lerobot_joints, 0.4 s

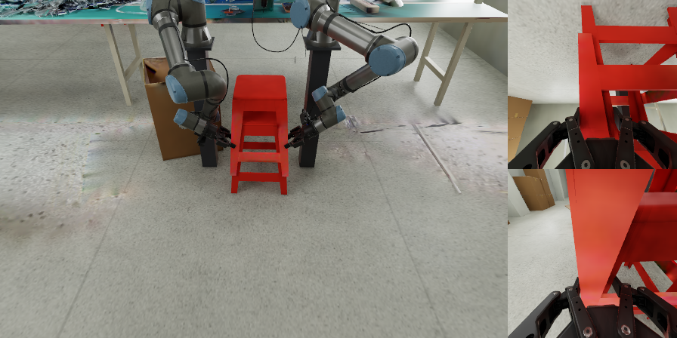R joints 136 -192 -122 -1 54 151, -246 -139 -421, 0 84 -54, 100 0 0, 64. L joints 112 -210 -99 74 143 130, -239 124 -425, 0 -85 -52, 100 0 0, 64. Camera -1612 -3 553, 76 2 -64, 1 -100 -1
{"right_j1.pos": 135.5, "right_j2.pos": -192.4, "right_j3.pos": -122.4, "right_j4.pos": -0.8, "right_j5.pos": 54.0, "right_j6.pos": 150.5, "right_grip.pos": 74, "left_j1.pos": 111.9, "left_j2.pos": -210.3, "left_j3.pos": -99.3, "left_j4.pos": 74.1, "left_j5.pos": 142.9, "left_j6.pos": 130.1, "left_grip.pos": 73}

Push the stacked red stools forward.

{"right_j1.pos": 135.5, "right_j2.pos": -192.3, "right_j3.pos": -122.5, "right_j4.pos": -0.7, "right_j5.pos": 54.0, "right_j6.pos": 150.4, "right_grip.pos": 100, "left_j1.pos": 111.9, "left_j2.pos": -210.3, "left_j3.pos": -99.3, "left_j4.pos": 74.1, "left_j5.pos": 143.0, "left_j6.pos": 130.1, "left_grip.pos": 100}
